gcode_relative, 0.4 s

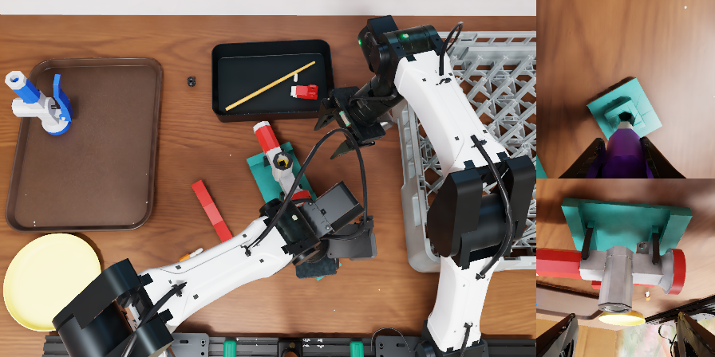R 368 -64 155, -20 51 -83, -89 -45 -6, 58. L 174 -59 93, 2 -34 -94, -100 -7 0, 20. Camera 29 38 898, 34 1 -94, 1 -100 0

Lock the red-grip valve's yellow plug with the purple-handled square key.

T1 G91 G1 X-1.6 Y17.2 Z-5.8 A3.7 B3.7 C-0.7 S58.2
T2 G91 G1 X-0.4 Y0.5 Z-1.5 A0.3 B0.1 C0.1 S8.2
